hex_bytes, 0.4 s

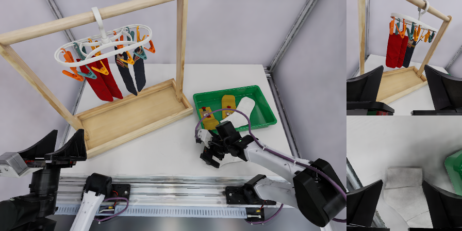R 161 840 295, -52 83 19, 34 -1 94, 86. L -302 460 221, 2 -33 95, 95 -29 -12, 87. Camera 864, -1 86 52, 100 1 0

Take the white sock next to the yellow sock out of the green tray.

7CC80085B800800800001800800800800800800000
